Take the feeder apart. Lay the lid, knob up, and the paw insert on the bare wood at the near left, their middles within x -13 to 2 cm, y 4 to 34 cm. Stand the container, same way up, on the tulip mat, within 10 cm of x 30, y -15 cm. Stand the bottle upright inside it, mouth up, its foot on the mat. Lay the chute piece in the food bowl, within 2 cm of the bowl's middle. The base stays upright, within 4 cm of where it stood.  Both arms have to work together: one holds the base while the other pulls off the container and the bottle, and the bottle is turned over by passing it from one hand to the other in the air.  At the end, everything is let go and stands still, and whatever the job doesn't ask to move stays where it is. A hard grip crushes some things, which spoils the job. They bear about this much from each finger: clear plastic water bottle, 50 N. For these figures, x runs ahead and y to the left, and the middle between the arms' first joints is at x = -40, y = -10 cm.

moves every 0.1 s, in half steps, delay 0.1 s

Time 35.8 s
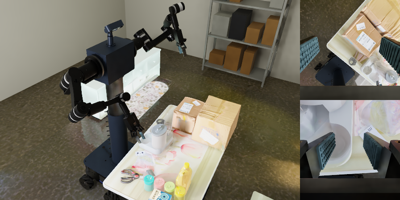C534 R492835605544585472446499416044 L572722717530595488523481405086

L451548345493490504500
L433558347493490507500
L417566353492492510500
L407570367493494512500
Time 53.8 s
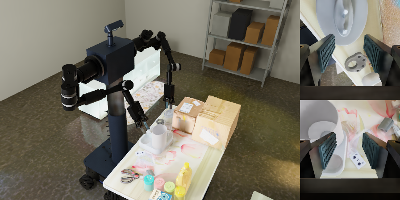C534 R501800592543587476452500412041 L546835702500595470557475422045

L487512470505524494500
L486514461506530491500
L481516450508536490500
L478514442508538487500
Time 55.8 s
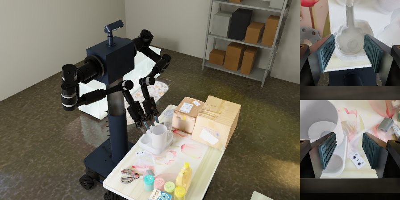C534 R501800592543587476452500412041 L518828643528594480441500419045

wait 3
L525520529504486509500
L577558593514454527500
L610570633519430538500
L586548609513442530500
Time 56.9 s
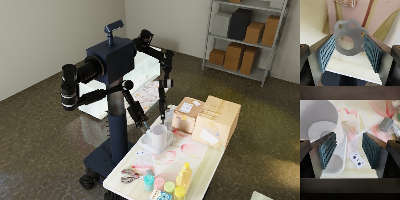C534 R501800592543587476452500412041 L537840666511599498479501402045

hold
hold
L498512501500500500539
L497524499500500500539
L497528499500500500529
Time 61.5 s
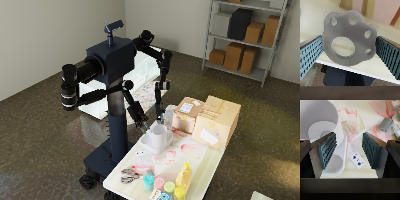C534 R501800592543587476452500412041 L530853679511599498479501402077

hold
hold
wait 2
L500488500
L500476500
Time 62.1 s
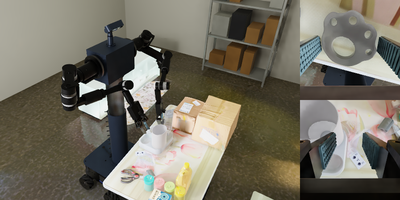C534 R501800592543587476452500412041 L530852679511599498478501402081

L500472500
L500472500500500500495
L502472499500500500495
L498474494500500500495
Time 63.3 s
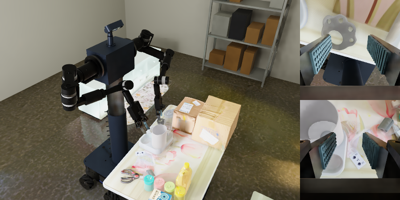C534 R501800592543587476452500412041 L527837674511599498478501402054

L500500500500500500493
hold
hold
L499502491499504498500
L493502464496512493500
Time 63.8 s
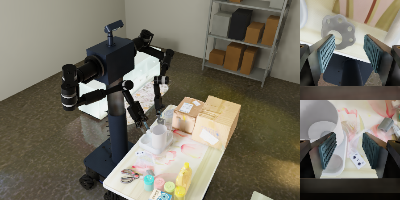C534 R501800592543587476452500412041 L527837673511599498478500402045

L484500431495522489500
L469496405494532485500
L458490391492536481500
L446484389490534482500
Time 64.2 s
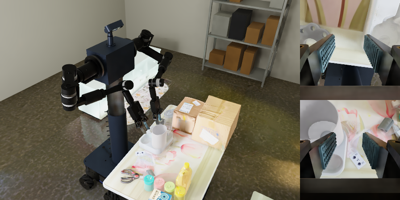C534 R501800592543587476452500412041 L523836657520598491460500408045

L443480398492530484500
L451480420493526486500
L466484450494516492500
L485494481498506497500
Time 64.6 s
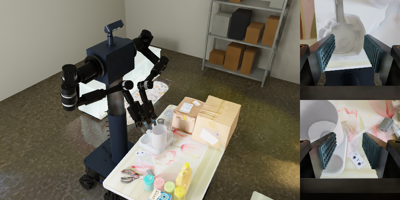C534 R501800592543587476452500412041 L513832638528594481442500418045

L498498497
hold
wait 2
R513504501 L497506495
R523508501 L493512490
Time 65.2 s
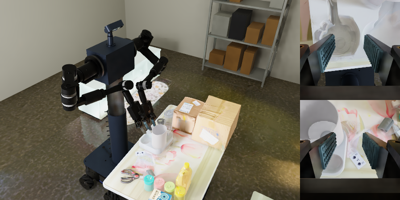C534 R502800592543587476452500412041 L512832637528594480441501419045

R527508504 L491514487
R525508505 L491514487
R525508505 L491512487
R527510504 L491512487
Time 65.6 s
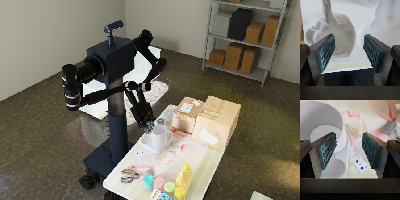C534 R507802592543587476451500413041 L511835634528594480441501419045

R528510505 L491512487
R519506504 L493510490
R513512501 L498512494
R511522495 L504516495
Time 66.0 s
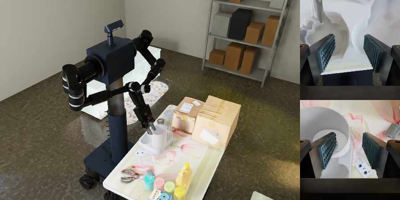C534 R512804593543587476451500413041 L510838632528594480441501419045

R513524494 L505518497
R513524494 L505518497
R511524495 L505518497
R511526495 L504518495
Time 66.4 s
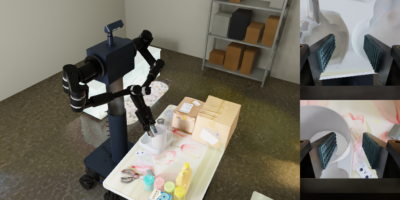C534 R515809591543587476451500413041 L511841631528594480441501419045

R511524495 L507518496
R506514498 L503510498
R502504499500498500491 L500502500500500500491
R500500500500498500491 L500500500500500500491
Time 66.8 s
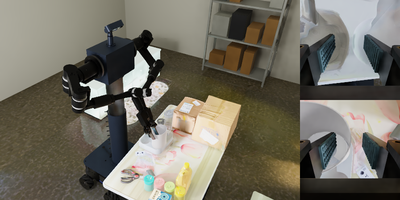C534 R517812591543587476452500412040 L512844631528594480441501419044

R501500502500500500482 L500500500498500501482
R500500500500500500482 L500500500498500501482
R500500500500500500483 L500500500500500500482
R500500500500500500489 L499500498500500500487
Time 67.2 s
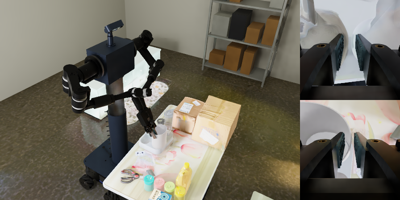C534 R517812591544587477452501412012 L512844630528594479441500419016

R500500500498500501492 L500500500500500500489
R500500500498500501492 L500500500500500500490
R500500500500498500495 L502500499500500500495
R500500500500500500495 L500500500500500500495
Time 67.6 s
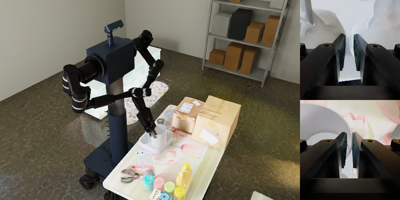C534 R517812591543587476452500412007 L511844630528594479441499419012

R499492498 L500500500500500500495
R500484500
R502480499
R500480500
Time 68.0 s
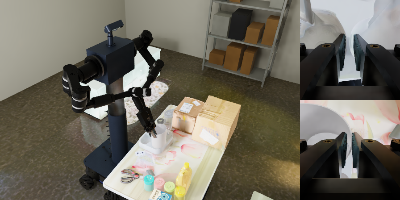C534 R517811590543587476451500413007 L511844630528594479441499419012

R500486500
R502488499
R502484499
R501484497
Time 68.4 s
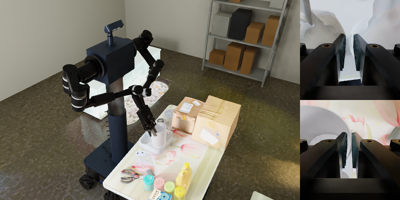C534 R517807591543587476452500412006 L511844630528594479441499419012

R501486497
R502488499
R502490499
R502490499
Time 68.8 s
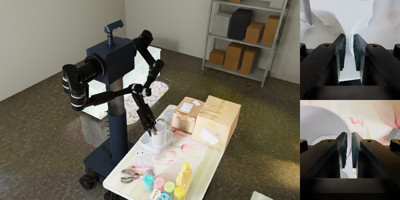C534 R517805590543587476452500412006 L511844630528594479441499419012

R500492500
R500492500
R502492499
R502494499
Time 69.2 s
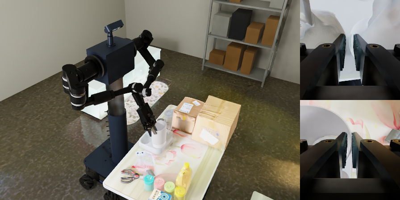C534 R517803590543587476452500412006 L511844630528594479441499419012

R499494498
R499494498
R500496500
R502496499
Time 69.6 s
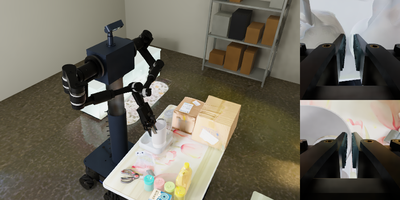C534 R517802590543587476452500412006 L511844630528594479441499419012

R502494499
R500494500
R500496500
R500496500
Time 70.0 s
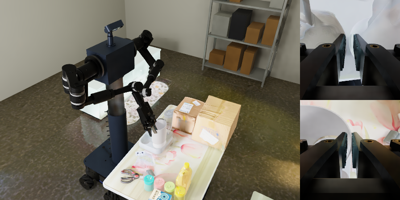C534 R517801590543587476452500412006 L511844630528594479441499419012

R500494500
R502494499
R502496499
hold
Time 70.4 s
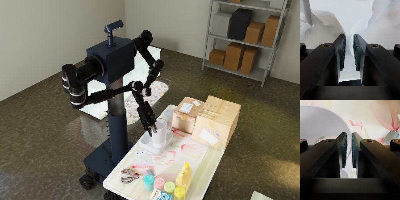C534 R517800590543587476452500412006 L511844630528594479441499419012

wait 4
R511500495501498502494
R538500481501496504494
R570498464501494504494
R589494457502492503494
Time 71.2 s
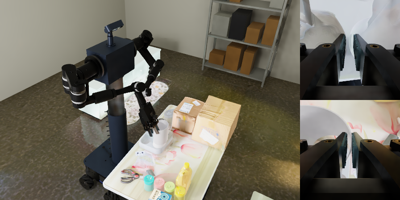C534 R523800586542588477454499411006 L511844630528594479441499419012

R589488454504494502494
R577484460504496499494
R551488475
R519496492
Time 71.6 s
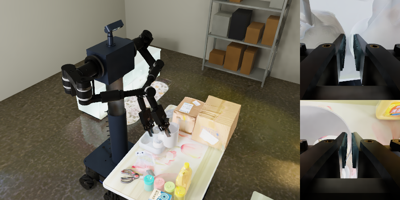C534 R540798577542589481458500409006 L511844630528594479441499419012

hold
hold
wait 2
R507504500500498500494
R523518499500496500494
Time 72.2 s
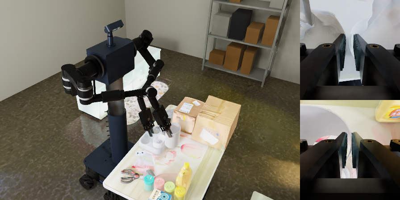C534 R542797576542589482459501409006 L511844630528594479441499419012

R541538496503494501494
R553552496503492501494
R557562495501492502494
R555568496500490500494
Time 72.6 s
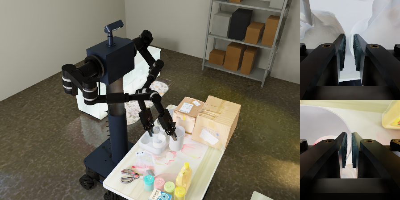C534 R551805575543589484464501407006 L511844630528594479441499419012

R548566496500492500494
R538560496500494500495
R528548498499494498494
R513530498
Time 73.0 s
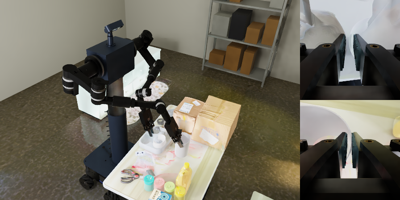C534 R561819573544589487469501405006 L511844630528594479441499419012

R504512499
hold
hold
hold
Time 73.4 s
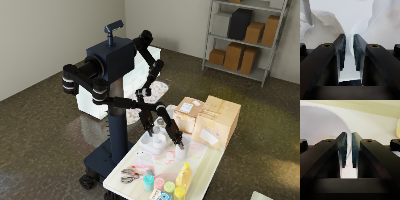C534 R562822573544589487470501405006 L511844630528594479441499419012

hold
R508506502
R516512502
R517510503
R514510503
R507506503500500500524
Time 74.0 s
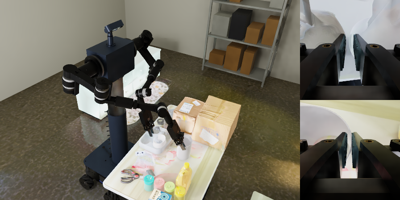C534 R565823573544589487470500405006 L511844630528594479441499419012

R501500502500500500524
R500500500500500500521
R500500500500500500506
hold
